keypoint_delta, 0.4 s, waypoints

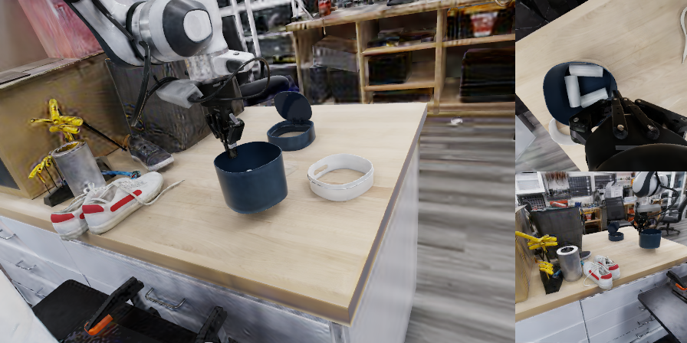R -125 307 691, -2 100 -2, -58 0 81, 2. Camera 431, -10 47 88, 98 21 0

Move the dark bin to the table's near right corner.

R566501394502501510508500502
